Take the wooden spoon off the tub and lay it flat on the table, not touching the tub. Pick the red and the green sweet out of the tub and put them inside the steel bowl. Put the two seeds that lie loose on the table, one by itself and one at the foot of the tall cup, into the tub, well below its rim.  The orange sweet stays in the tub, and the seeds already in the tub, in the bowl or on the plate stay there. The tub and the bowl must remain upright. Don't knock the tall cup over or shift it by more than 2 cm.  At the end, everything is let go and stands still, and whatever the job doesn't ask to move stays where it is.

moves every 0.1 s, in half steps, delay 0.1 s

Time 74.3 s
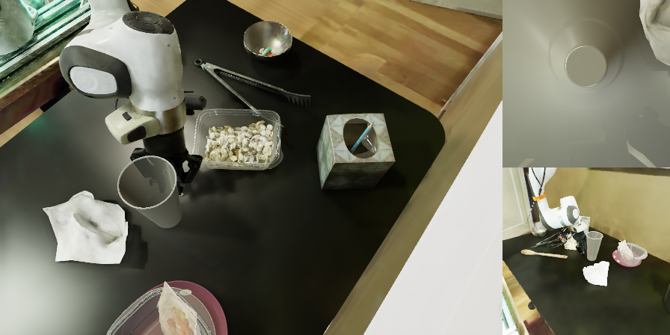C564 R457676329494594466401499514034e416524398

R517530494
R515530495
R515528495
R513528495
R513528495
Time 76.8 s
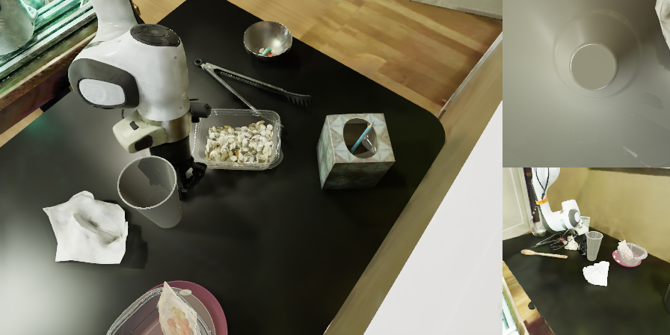C564 R459681327495594467401500515020e418528396

R496490506500500500481
R496490506
R496490506
R496490506
R496490506
R495490504
R495490504
R496492501
R496494499
R497496497
R497498497
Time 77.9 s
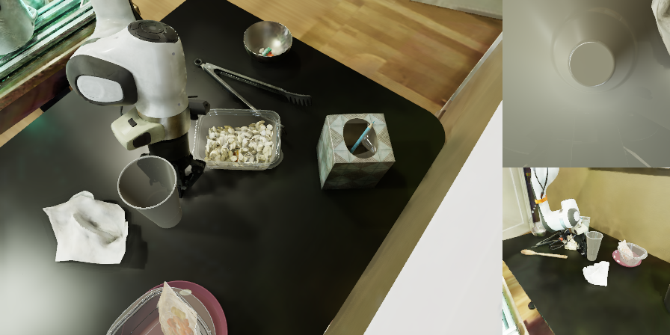C564 R459680328495594467401500515020e418527396

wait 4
R502500499
R503496501
R502484506
R501470510
R503442520
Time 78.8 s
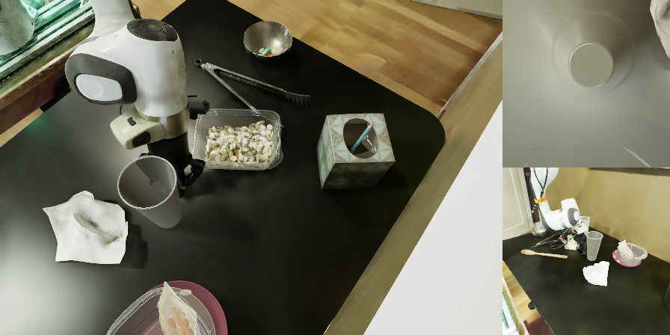C564 R459679328495594466401500514020e417526397

R500418530
R508396546505502502490
R517384560509502501490
R541392575519502500490
R563408588527500499490
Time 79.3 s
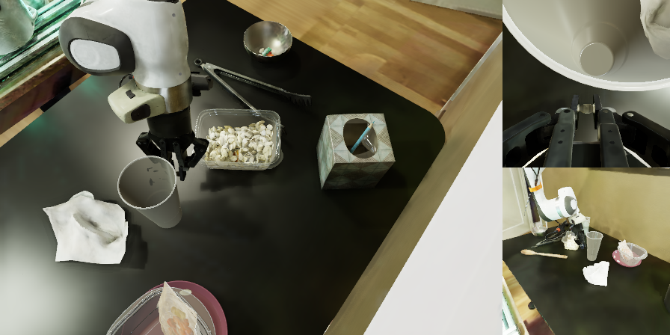C564 R463664334496594467401501515020e410517401

R589442596540498499490
R610470595545498497490
R612506577545498497490
R605534563541498496490
R580564540532498500490
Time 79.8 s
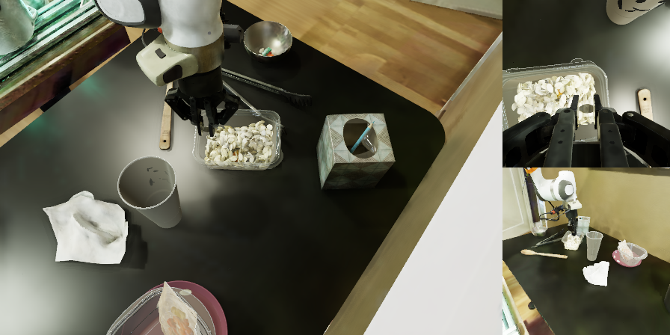C564 R479653352499599488401501516020e403510400

R559588524525498500490
R540596511517498500490
R528592507513498500490
R527572503510498499490
R526554502509498497490
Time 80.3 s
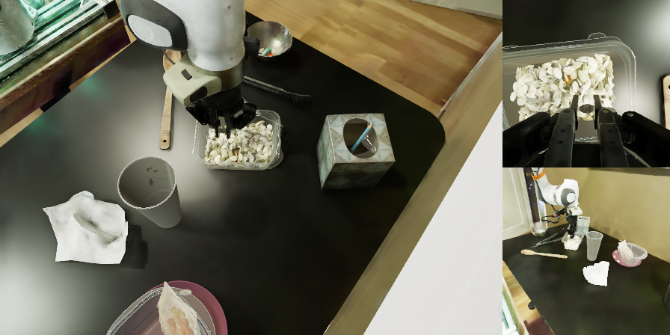C564 R485664356497600497401498515020e409518395

R526534502509500495490
R526522502509500495490
R524518502507500495490
R522516503507500495490
R520518503507500495514
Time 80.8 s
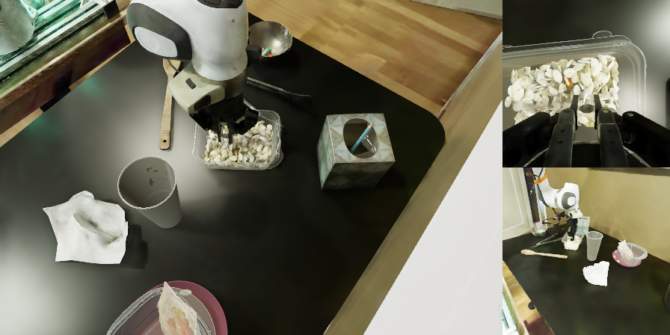C564 R485668355497600497401498515020e411521394

R518518504507500495509
R516518503507498495509
R511514500
R506508498
hold
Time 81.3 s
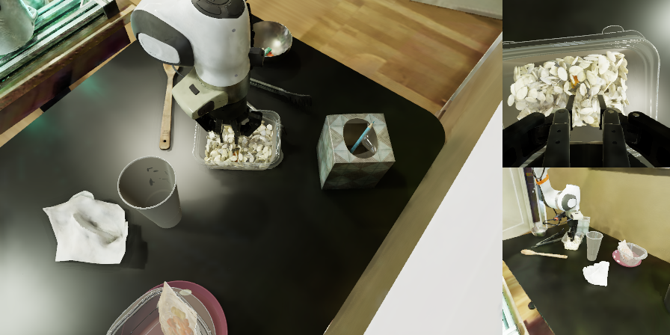C564 R488670356499600500401499515028e412523392

hold
R501496502
R499496503
R497496503
R496496501
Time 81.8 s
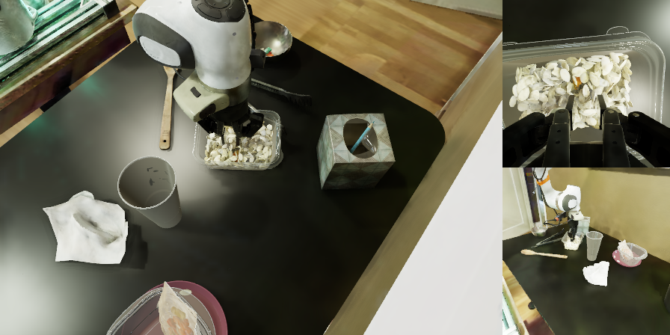C564 R488670356500600501401500514028e413523391

R496496501
R496496501
R496496501
R496496501
R496496501
R496496501
R496496501
R496496501
R496496501
R496498501
R496498501
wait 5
R500492500
R500482500
R496456501
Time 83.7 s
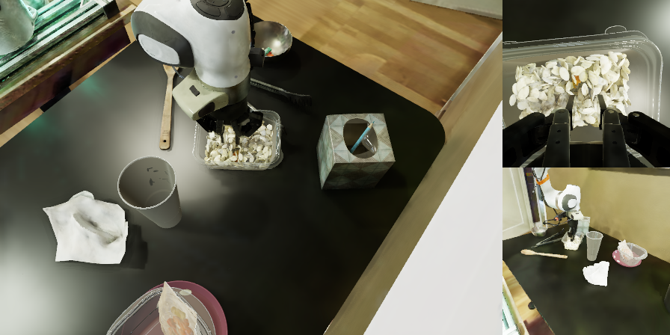C564 R488670356500600501401500514028e412522392

R492432503
R474400511499502503540
R458376519499502504540
R432362530501502504540
R414356539501502502540
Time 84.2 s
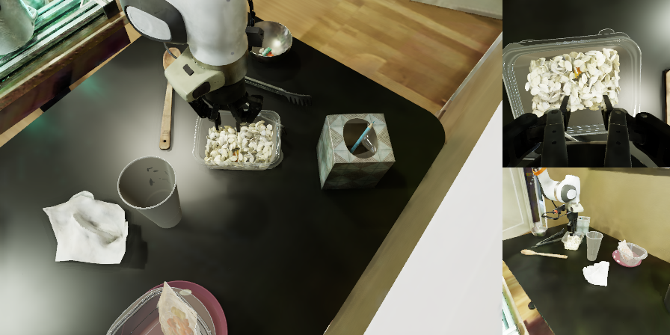C564 R487656357500600500401500514044e405514395

R406370541501502502540
R406388541501502502533
R423418533501502502524
R443442524499502503515
R465470514499502503507
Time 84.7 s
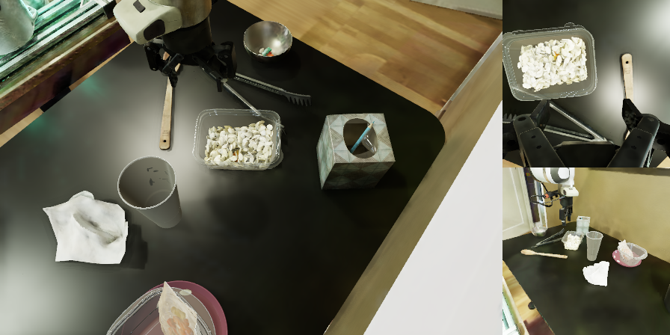C564 R473634363500600501401500514086e387499404

R482486504
R493496498
R498500494
R500498494
R502498493
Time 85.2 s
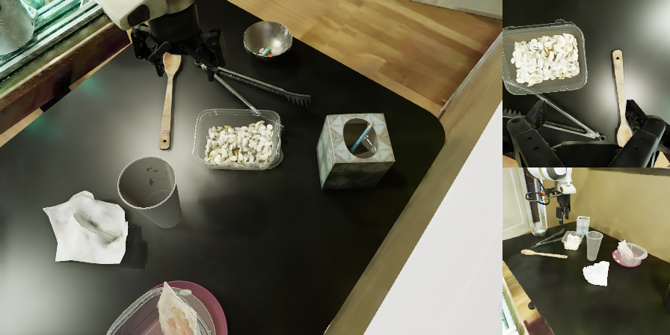C564 R470632365500600501401500514089e383497406

R502498493
R504498494
R504498494
R504498494
R504498494
R503500497
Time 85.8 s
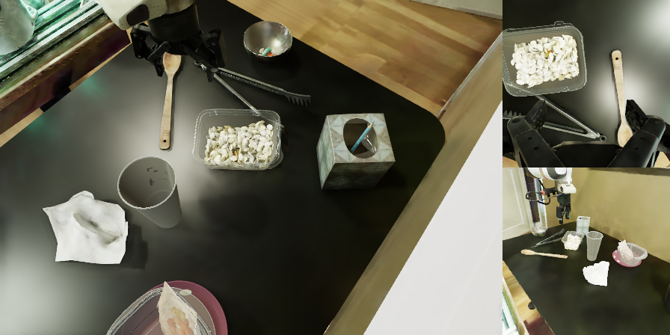C564 R470632365499600501401499515089e383497406

hold
hold
hold
hold
hold
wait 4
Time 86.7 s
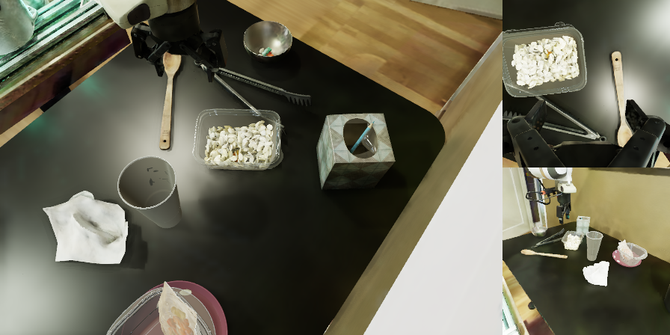C564 R470631365499600500401499515089e383497406

hold
hold
hold
hold
hold
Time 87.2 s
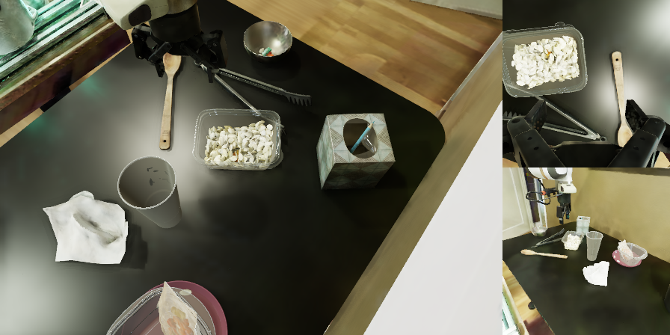C564 R470632365499600500401499515089e383497406

hold
hold
hold
hold
hold
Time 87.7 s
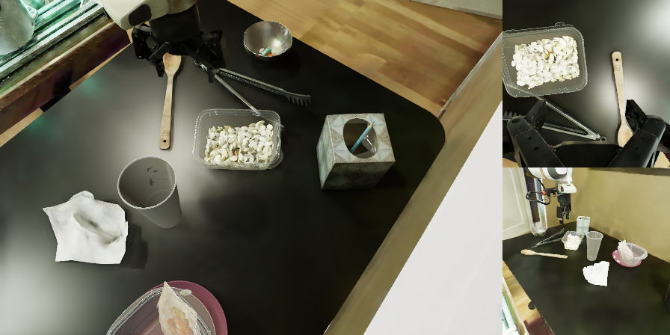C564 R470632365499600500401499515089e383497406

hold
hold
hold
hold
hold
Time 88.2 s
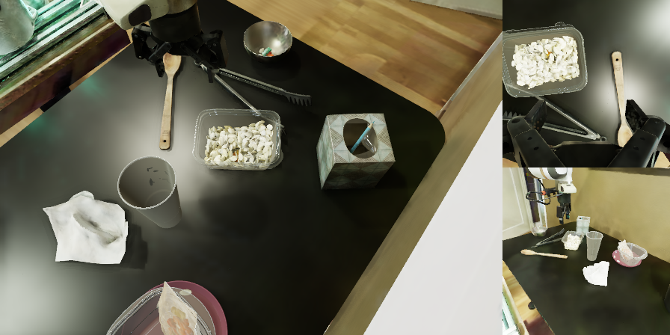C564 R470632365499600500401499515089e383497406

done
